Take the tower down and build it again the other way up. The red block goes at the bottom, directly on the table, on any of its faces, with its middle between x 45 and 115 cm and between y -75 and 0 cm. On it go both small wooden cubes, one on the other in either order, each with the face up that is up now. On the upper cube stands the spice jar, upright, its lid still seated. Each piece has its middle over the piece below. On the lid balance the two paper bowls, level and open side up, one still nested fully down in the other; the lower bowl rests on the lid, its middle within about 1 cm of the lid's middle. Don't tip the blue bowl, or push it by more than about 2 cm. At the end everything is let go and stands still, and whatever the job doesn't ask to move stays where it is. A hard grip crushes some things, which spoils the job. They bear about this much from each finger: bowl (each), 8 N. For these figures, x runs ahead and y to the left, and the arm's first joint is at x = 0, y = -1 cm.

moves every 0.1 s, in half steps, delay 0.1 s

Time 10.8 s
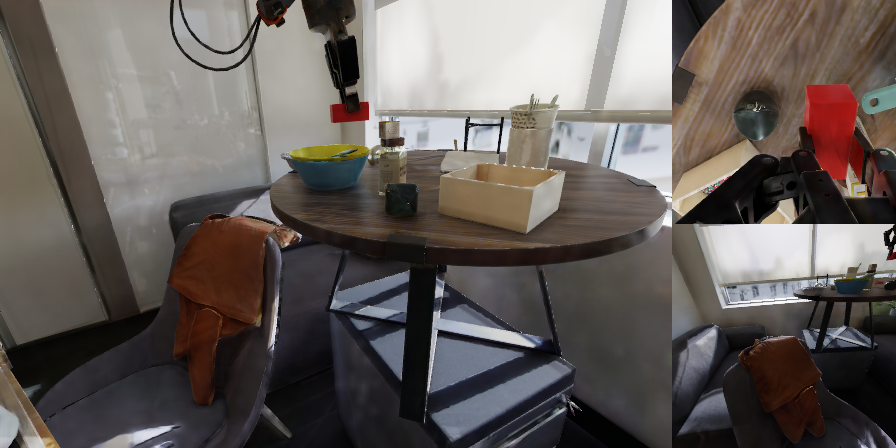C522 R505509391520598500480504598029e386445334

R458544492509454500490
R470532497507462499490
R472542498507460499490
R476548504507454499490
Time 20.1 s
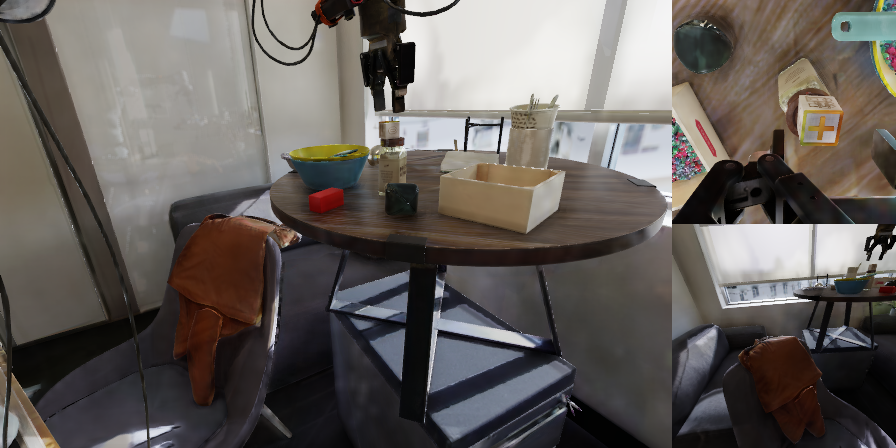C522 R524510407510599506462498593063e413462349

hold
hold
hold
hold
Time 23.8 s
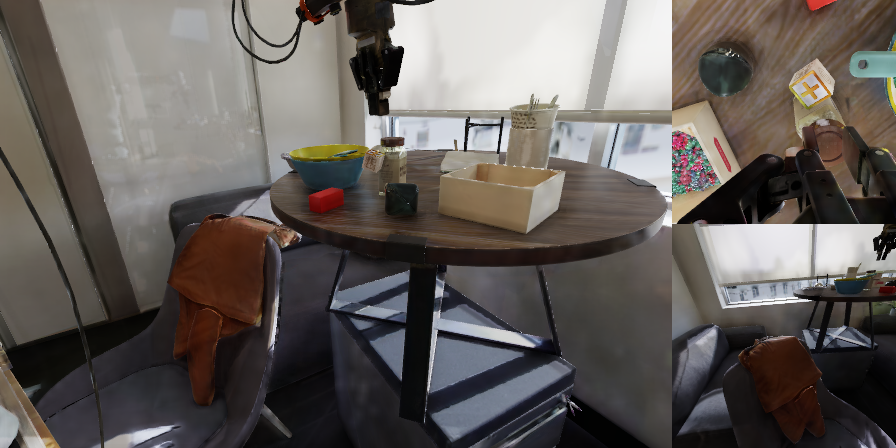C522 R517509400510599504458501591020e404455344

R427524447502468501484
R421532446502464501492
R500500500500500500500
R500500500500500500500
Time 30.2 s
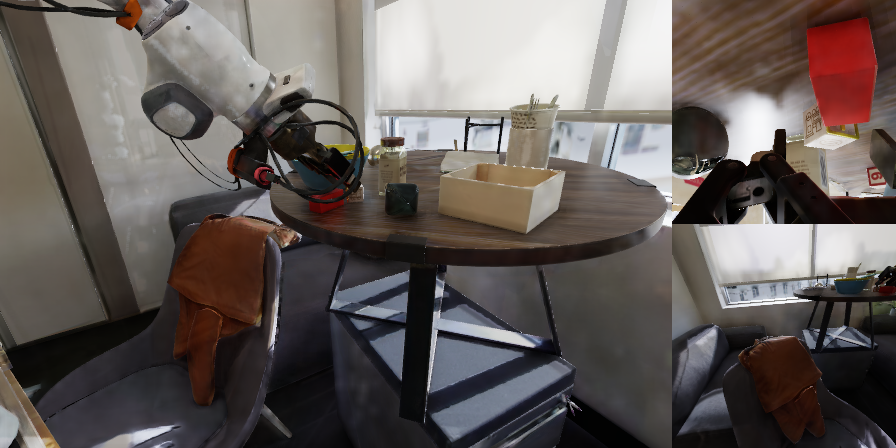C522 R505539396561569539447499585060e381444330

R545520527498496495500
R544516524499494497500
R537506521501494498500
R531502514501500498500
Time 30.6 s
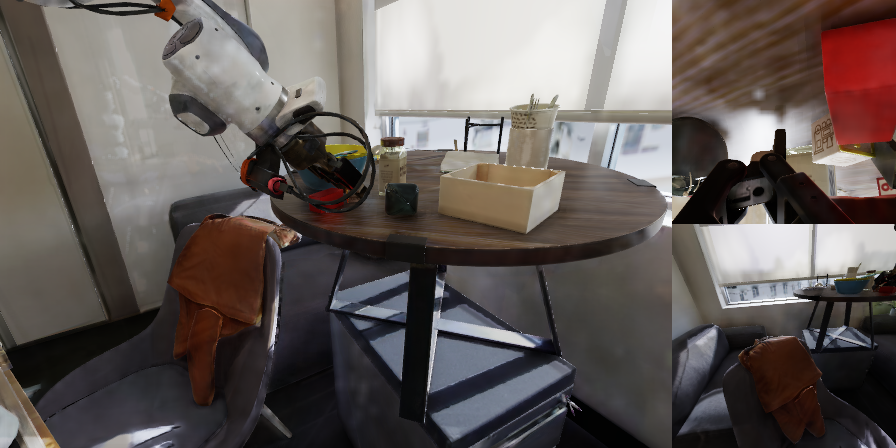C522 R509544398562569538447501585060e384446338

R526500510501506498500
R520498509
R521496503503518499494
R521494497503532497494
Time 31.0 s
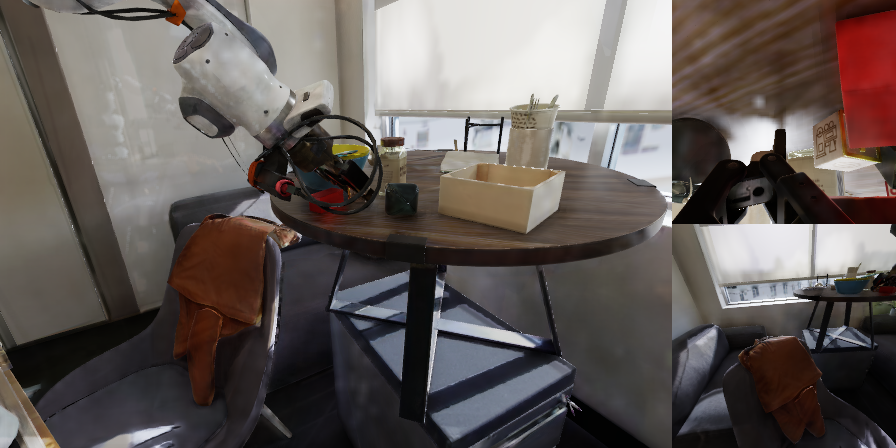C522 R511545398562569536449501586060e386447342

R519492498502526496495
R514494502499528497500
R515498500500526496500
R513494500498524499500
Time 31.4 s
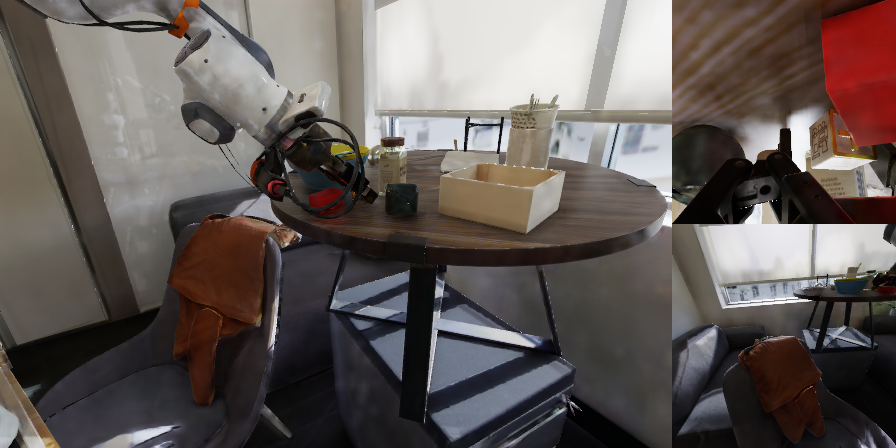C522 R513544396567568528462499592054e385448346

R509496500496520498494e445520591
R507492499496518500494e439522591
R503492503496512500500e446520574
R501490507496506498500
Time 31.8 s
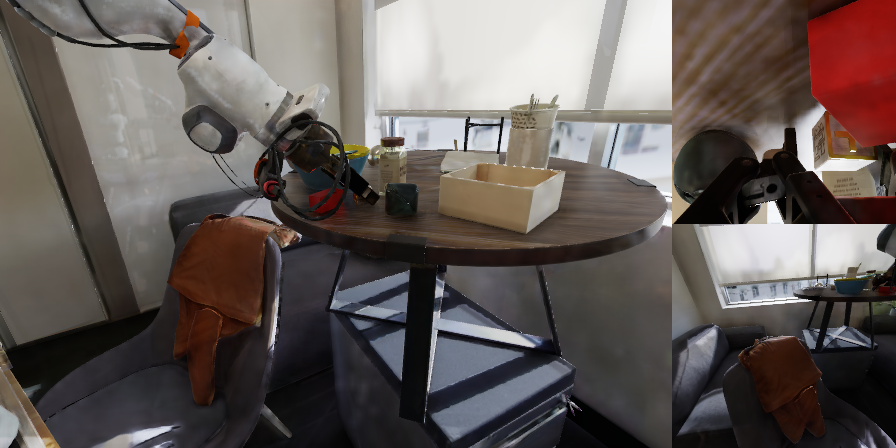C522 R514544395570568520473500596048e382450354

R500496504
hold
R502494501e490502508
R501494503e491500505
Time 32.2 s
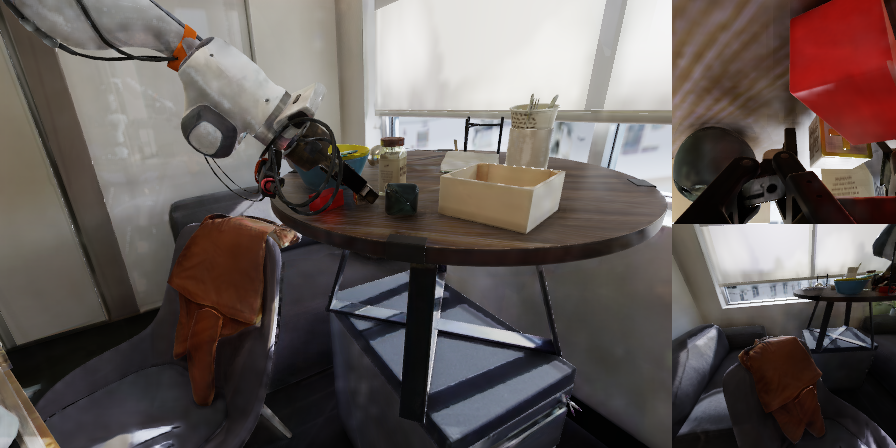C522 R514544396571568518474501597048e379451359

R499496506
R498496510
R500498509
R501496507
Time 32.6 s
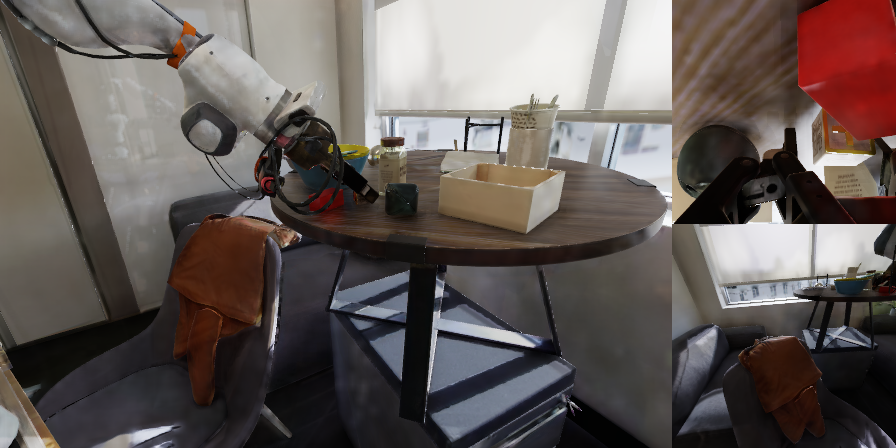C522 R514544396571568519474501597048e378451359

R503498503
hold
hold
hold
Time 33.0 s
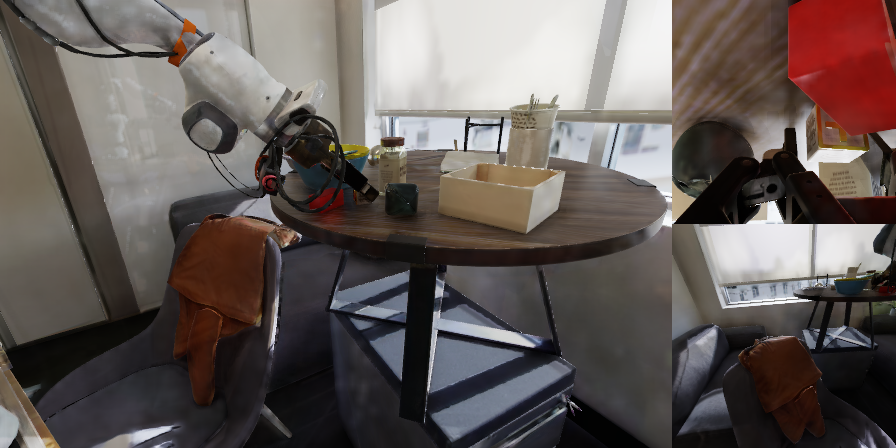C522 R514544396571568519473501596048e378451359

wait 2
R495500498502504501500
R489498495502506501500
R482498496502508501500
R474502495501512503500
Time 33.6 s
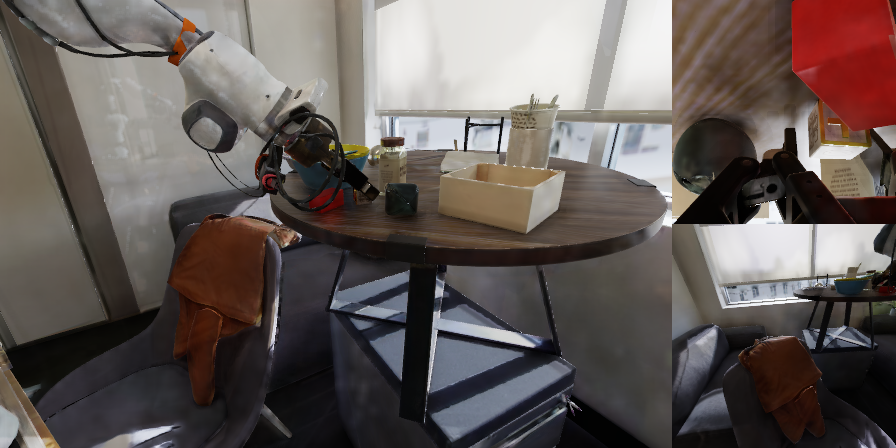C522 R514543396571568519474501596048e376451360

R476508495501510503500
R483510494499508502500e476508520
R488510492500506500460
R493510490499506502460
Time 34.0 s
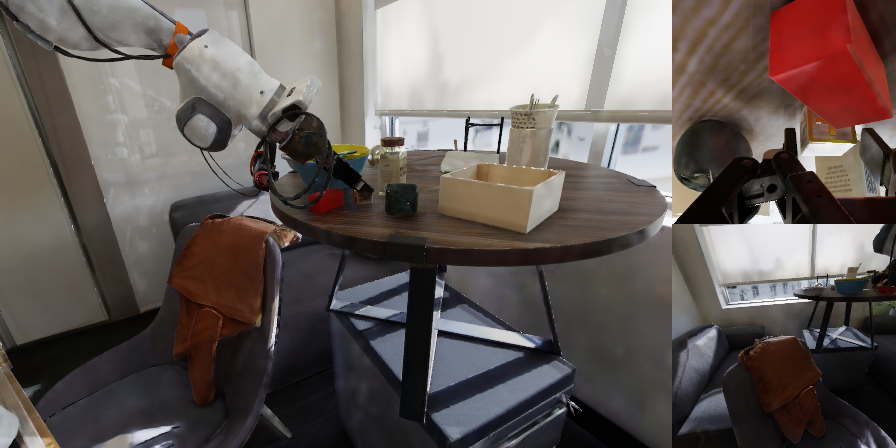C522 R512542397571568517476500597045e372452363

R493510490499504502460e497500501
R493508490499504502465
R494508495499502502470
R493508497499502502470
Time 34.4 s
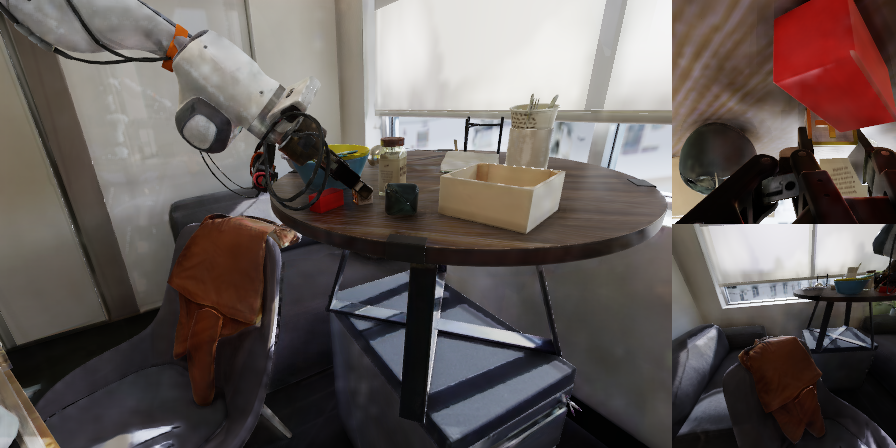C522 R512542396571568516478499598030e372452363

R495508498500500500470
R495508498
R495508498e501498498
R495508498e501498498
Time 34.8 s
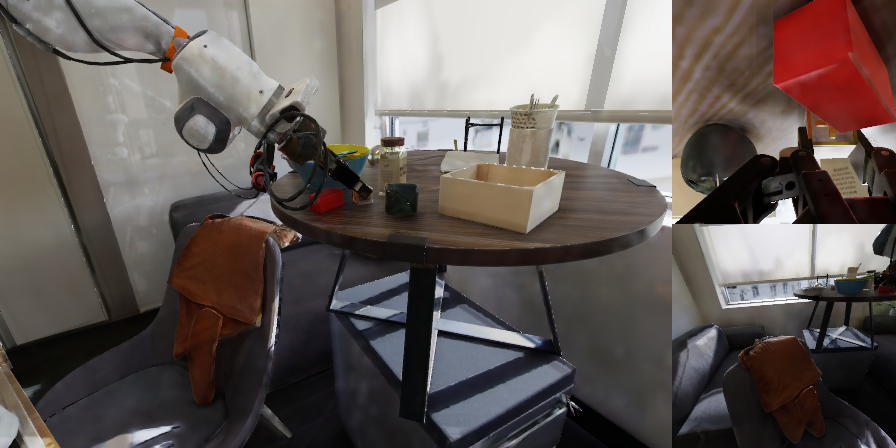C522 R512542396571568516478500598030e372452363

R495508498
R495490482
R493472468
R491456461504506515490
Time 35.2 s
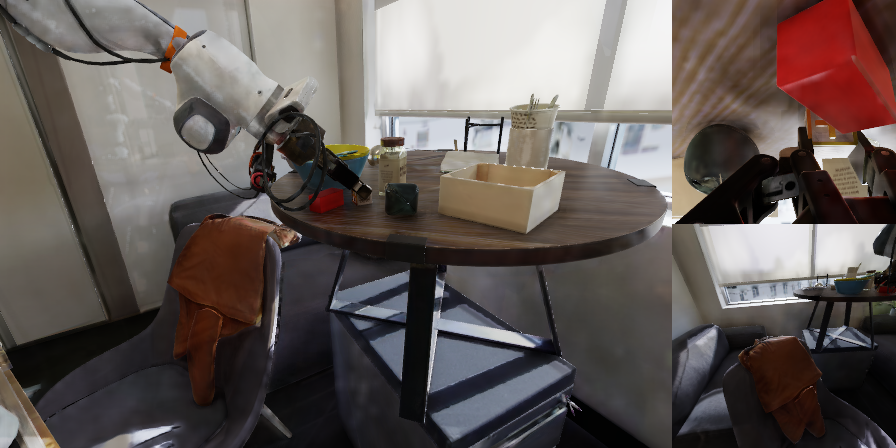C522 R511542394571568516479500598030e370453364

R494442464509512528490
R495432472510520535490e427538559
R495424478510526535490e446538556
R493430492509526537490
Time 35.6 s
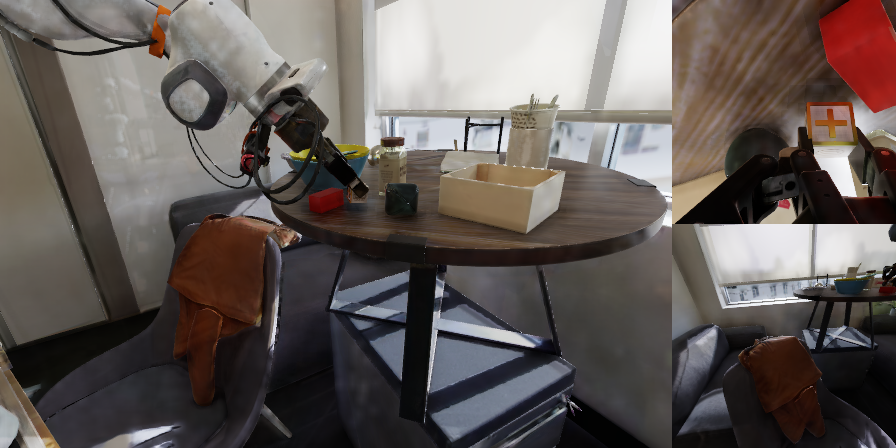C522 R509538388560578516485491599030e363454366

R491438500513526539490
R491446505513526539490
R496452505514524542490
R498458505516524542490
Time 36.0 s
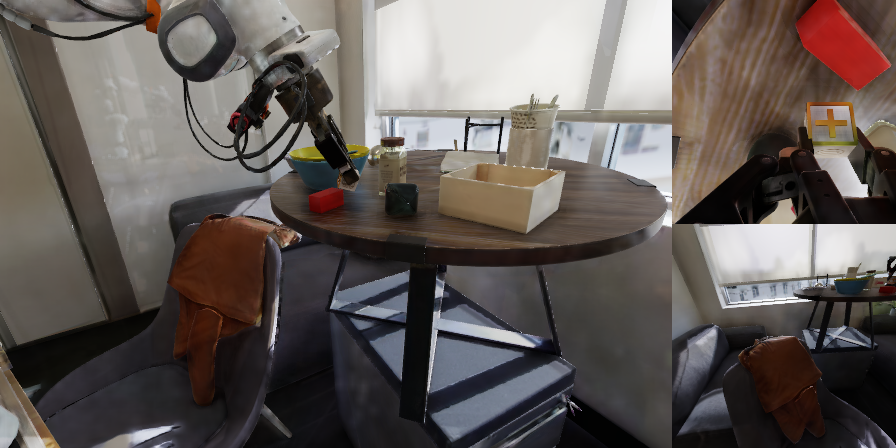C522 R505533386544589513502484599030e361456370

R499460511518524543490
R500462515519522544490
R498466523519522544490
R497468530521520545490
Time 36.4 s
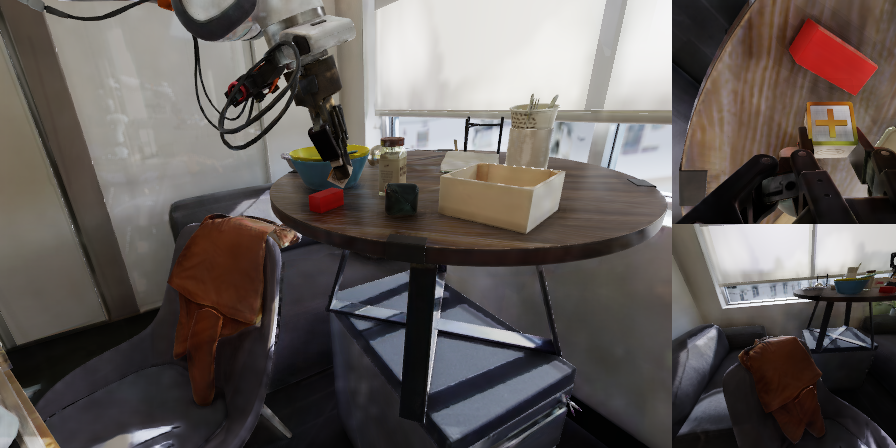C522 R502531384525596513520481596030e367456370

R497466531524520544490
R497464531524520544490
R497462531526520545490
R495462531526522545490
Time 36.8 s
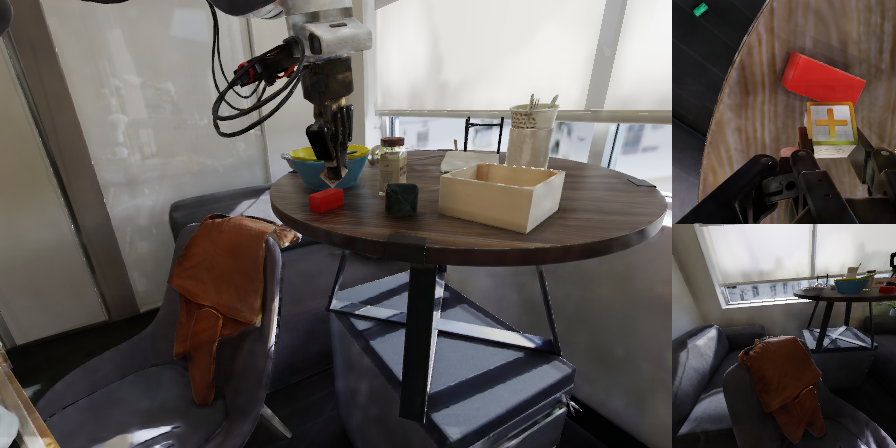C522 R499532385505598518538481591030e377455367

R495460531526522545490
R492460532526522545490
R493462534527522543490
R494466537527522543490
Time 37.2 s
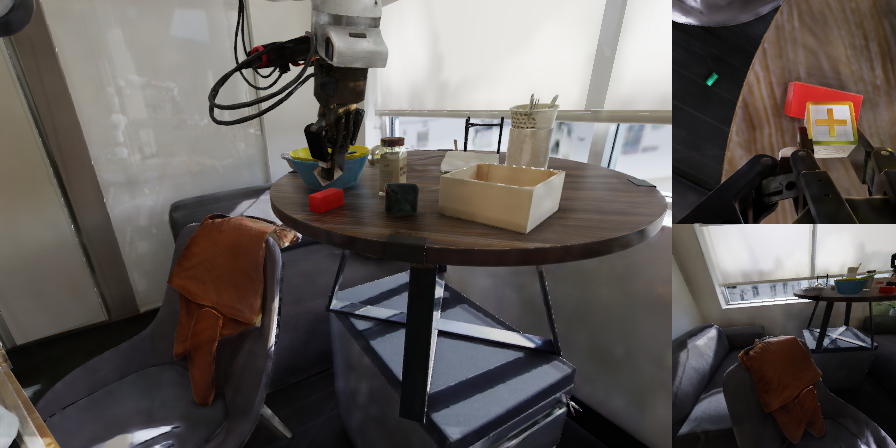C522 R496531385484595527554486583030e388455363

R495470535525522542490
R498476534525522542490e576524478
R501482531522522543490e576528482
R502488529522522543490
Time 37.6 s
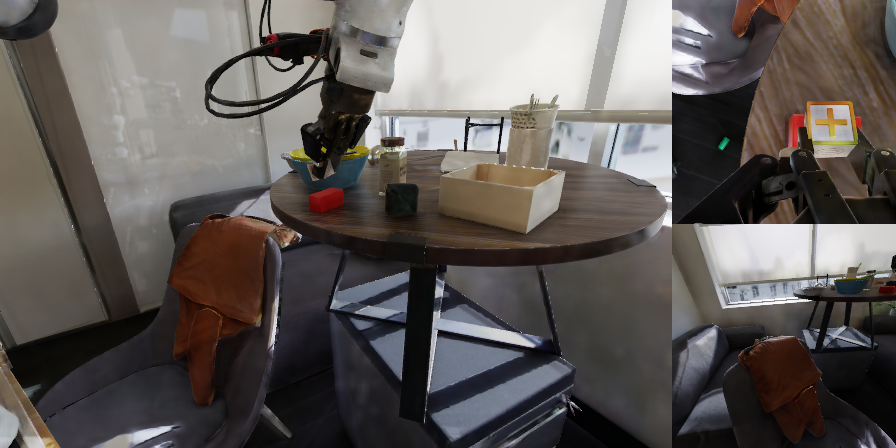C522 R493531387468586539567492574030e397458360

R505492527522522543490
R511498525515516529490
R514502522510508516490
R516502523508502506490
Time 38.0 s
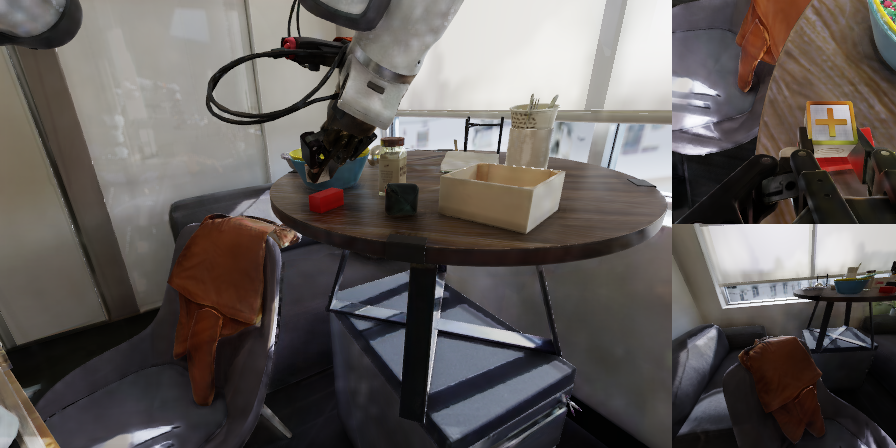C522 R491534387456575550576502565030e405461358

R514498526508498502490
R515496525507498499490
R517494521507498499490
R518494519510500498490
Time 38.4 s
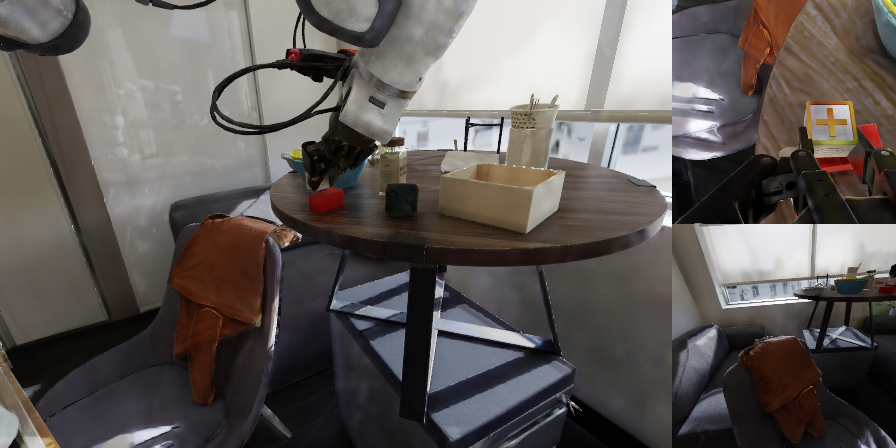C522 R491536388455575549576504565030e406462359

R518490519510500498490
R518488519510500498490
R518486519510498498490
R518484519510498498490
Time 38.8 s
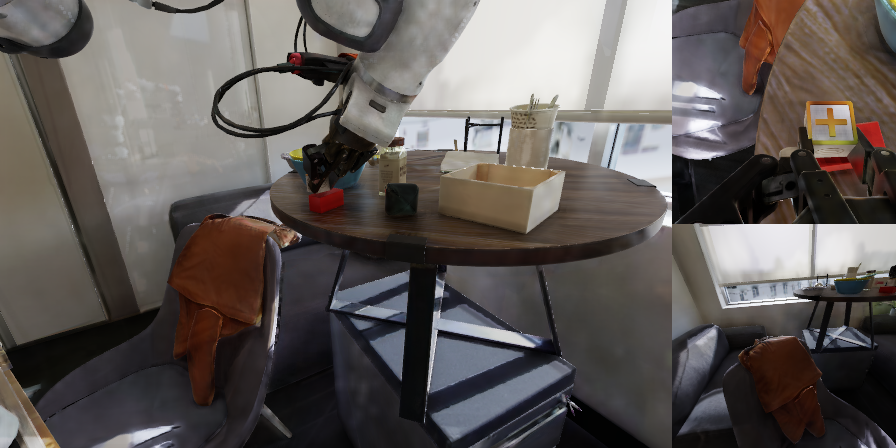C522 R491537388455575549576504565030e407463359

R518484519510498498490
R518482519511498496490
R516484514508498497490
R512488508505498498490
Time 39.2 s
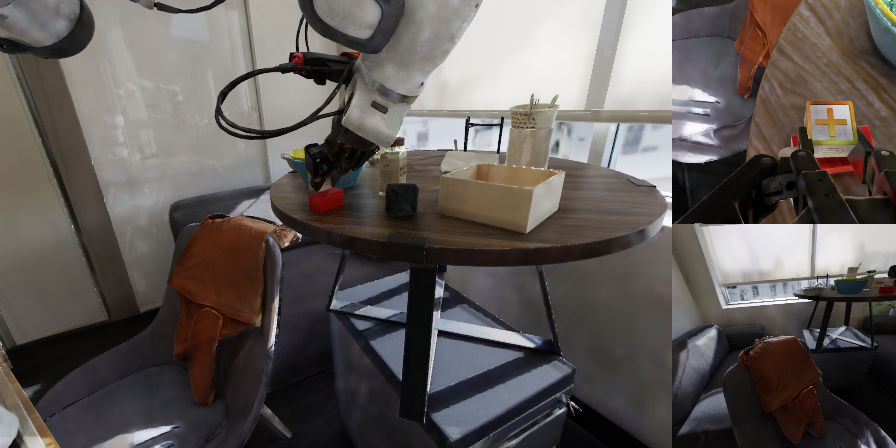C522 R492536390455573551577502564030e407463359

R505494502
hold
hold
hold
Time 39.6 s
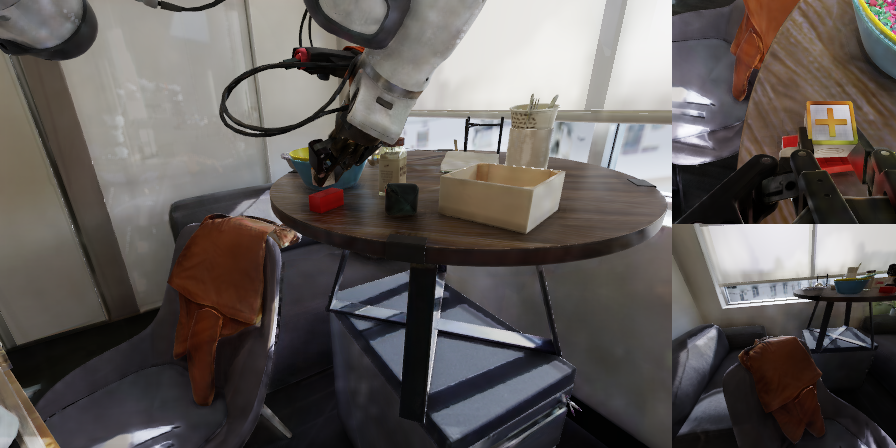C522 R493535390455573552576500565030e408464359

hold
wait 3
R506500496
R510504492
R510506493
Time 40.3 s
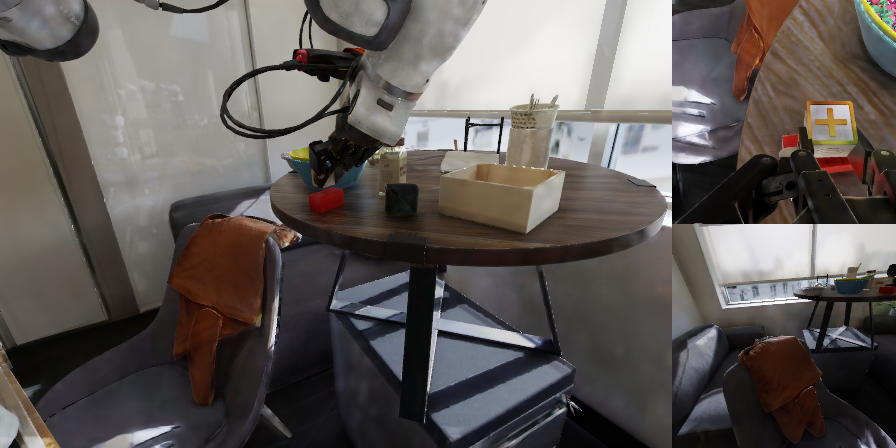C522 R494535390455573552576500565030e409464359

R509510495
R505512498
R504514500
R502512501
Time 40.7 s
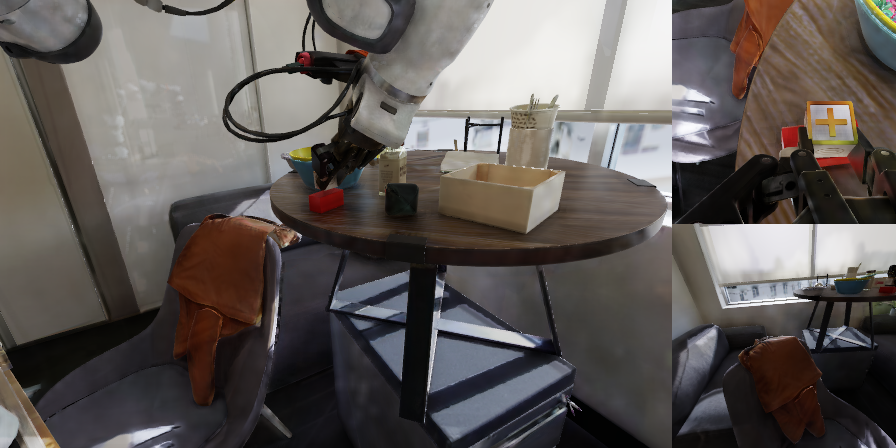C522 R494536389455573552576500565030e409464359

R502508501
R502506501500500500527
R504504500500500500527
R504502500500500500527
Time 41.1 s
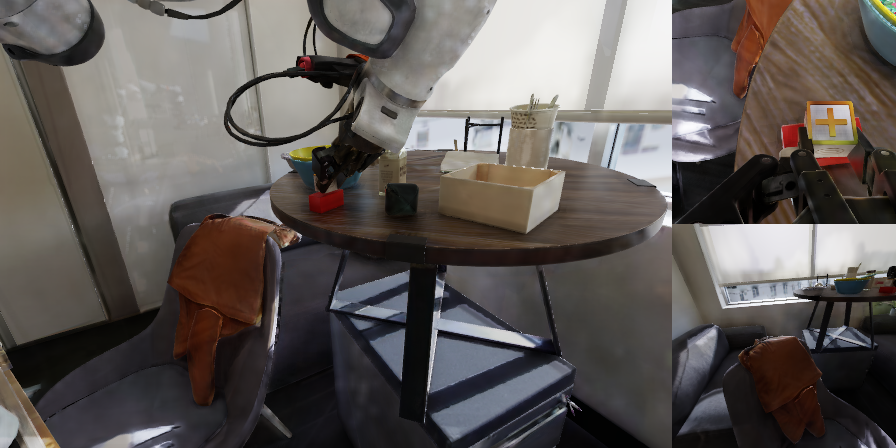C522 R494537389455573552576501565034e410465360

R503502499500500500519
R503502499500500500510
hold
hold
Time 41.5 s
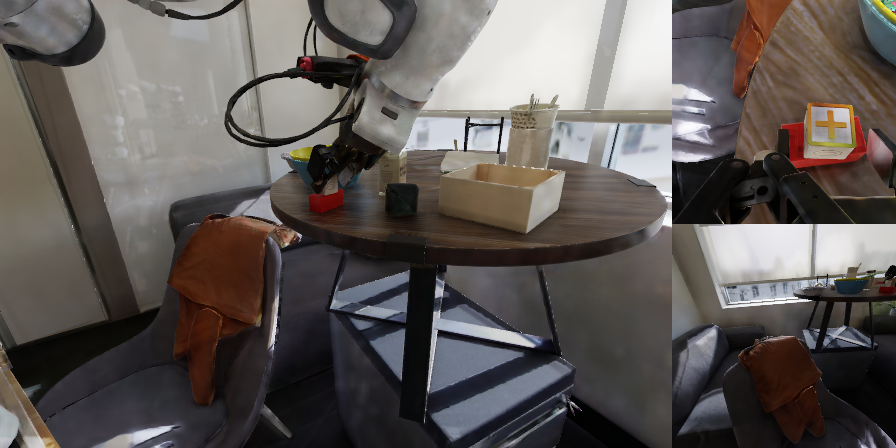C522 R494538389455573552576501565057e410465360

hold
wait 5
R509482489501498498500
R518466480501494494500
R512442479502482486500
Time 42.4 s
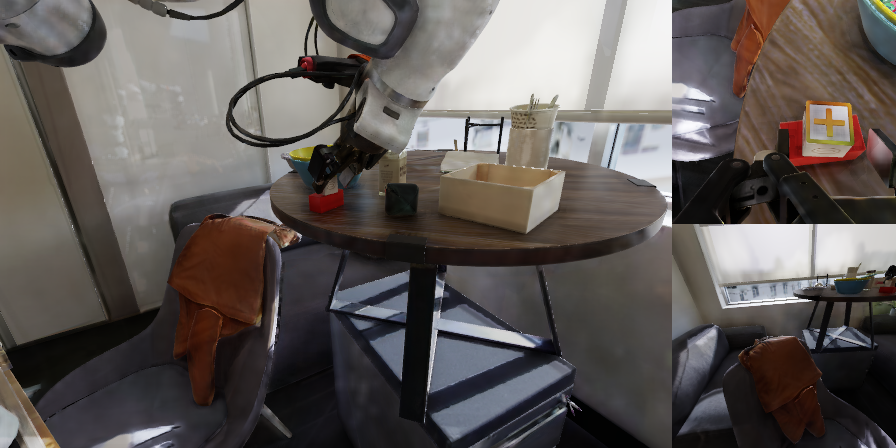C522 R496536388455573552575500566057e410465359

R501428483502472477500
R486420496500464471500
R471414506499458469500
R462414520500456467500
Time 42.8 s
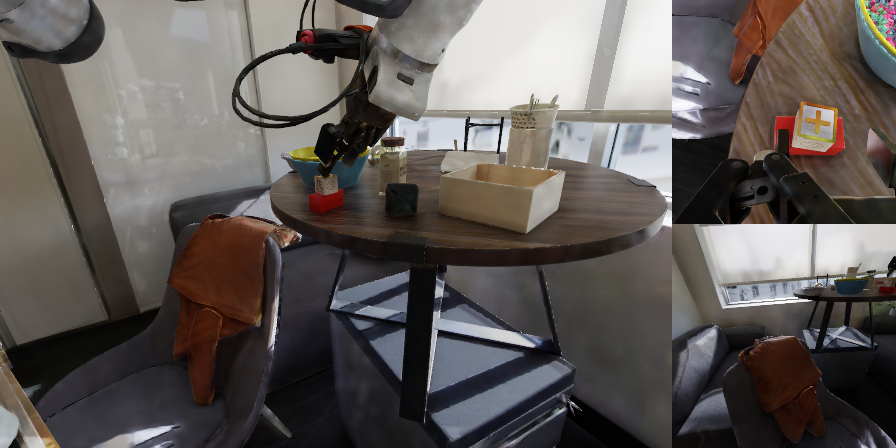C522 R497528388457576548566490575057e410464357

R459416527501456465500e435446475
R464424536501458465500e437450474
R473430540501458463500
R486440551502460461500
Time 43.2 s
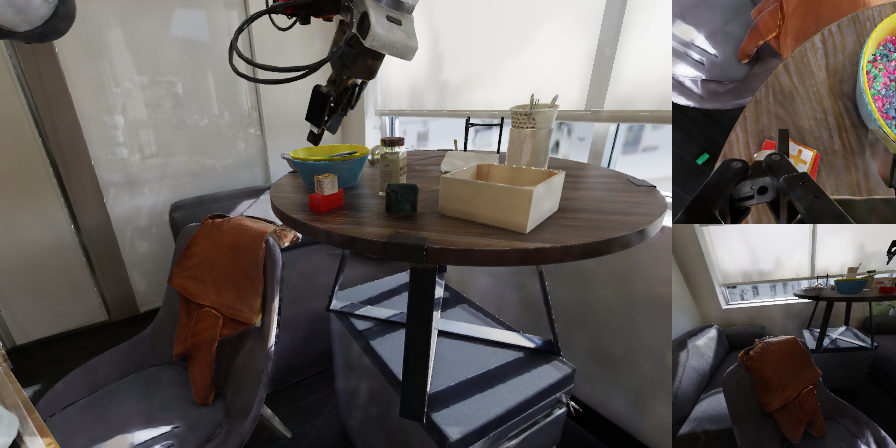C522 R492516393459582539545481587057e404459356

R494448557502458461500
R506460564502458461500
R518468567502458461500
R531478567502458461500
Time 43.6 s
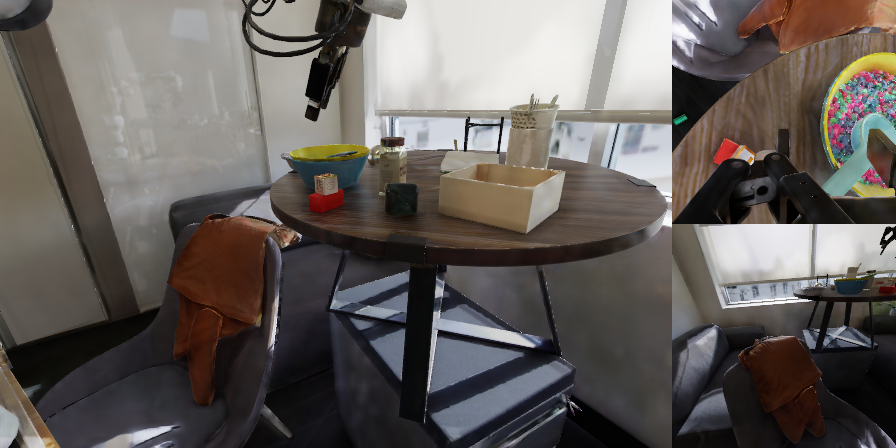C522 R491507403466588534522472594057e400457356

R543486566500458461500
R554498564499458458500
R564508562498460457500
R572518559498460457500
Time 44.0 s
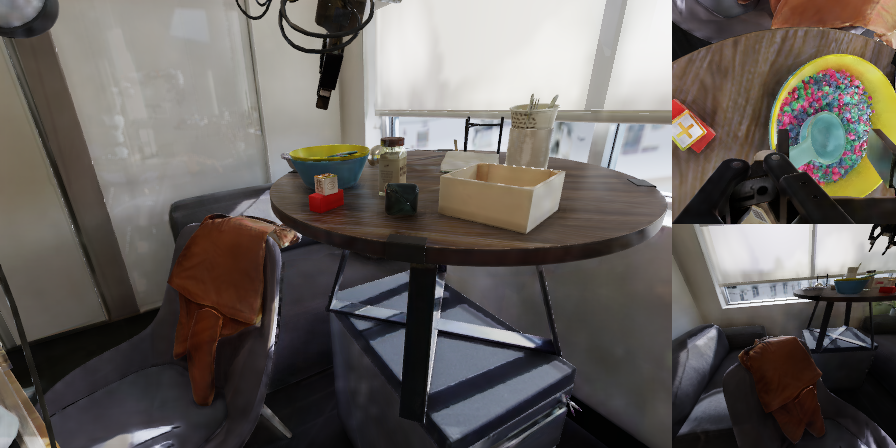C522 R494504414474591532496466594057e400459359

R576522555497458459500
R580524552497458459500
R582526551499458458500
R584526552499458458500
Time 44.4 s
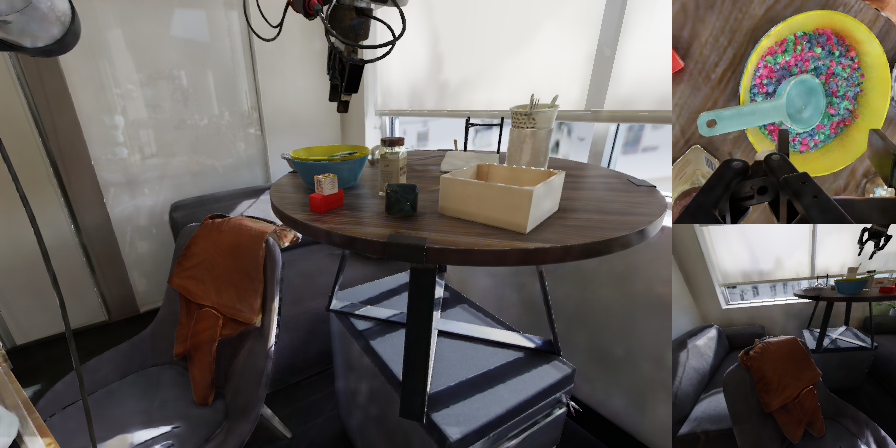C522 R502507424484595528471468590057e404463364

R583528554501458459500
R581528554501458459500e526530516
R581530554502458457500e522528514
R580532550502458457500
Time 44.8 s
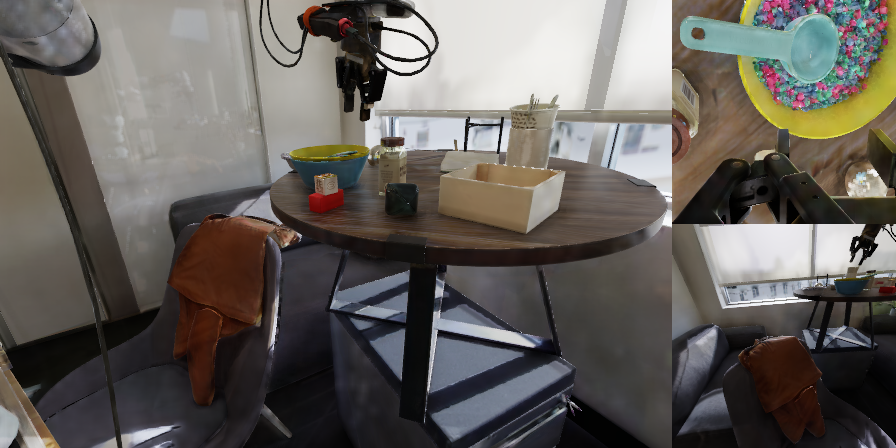C522 R512513432495596528447474581057e407468367

R578532547502458457500
R575536543501458459500
R575540543501458459500
R572542544501458459500
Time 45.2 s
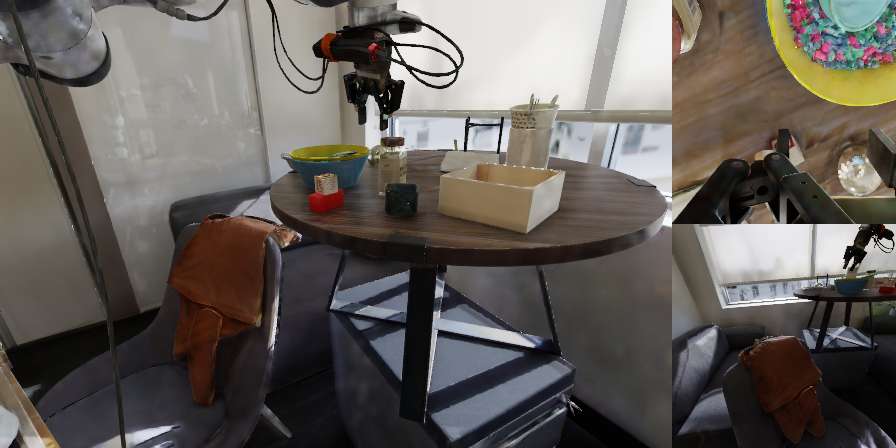C522 R522520440506595531425484565057e410473370

R570544545502458457500
R552528535502470468500
R542526533503472470500
R537524530504474473500
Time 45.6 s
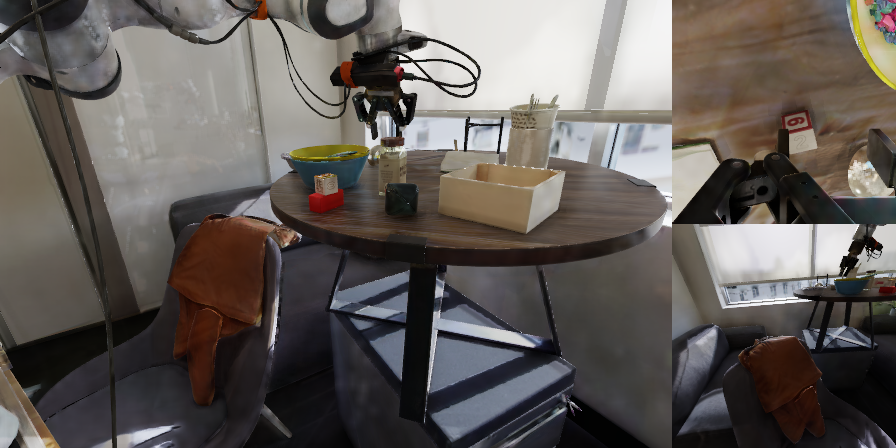C522 R529527444514594532414495552057e412476372

R535522529505474474500
R528516521506480478500
R523516517506486483500
R519512515504492486500
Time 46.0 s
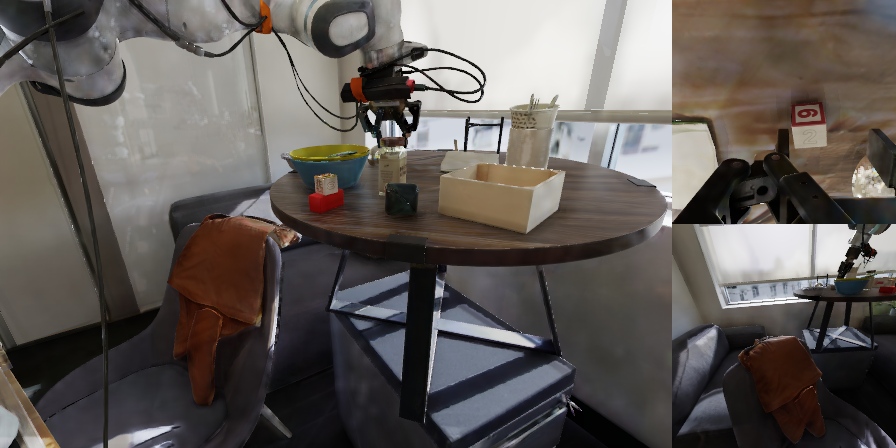C522 R533531448518592535409502541057e412479374

R517510516503494488500
R515510516502496490500
R517508516502496490500
R517508516504496491500
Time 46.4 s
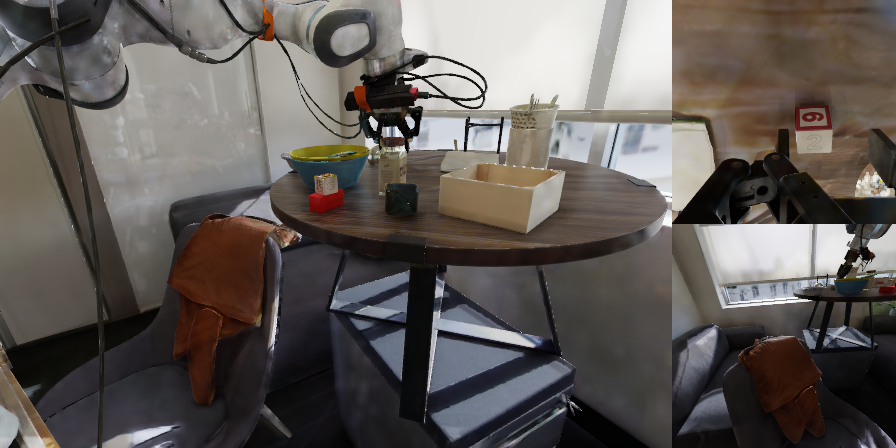C522 R534534449519591536408504539057e413480374

R518506517505496489500
R518502517503496488500
R516496514502498490500
R512492512502498490500
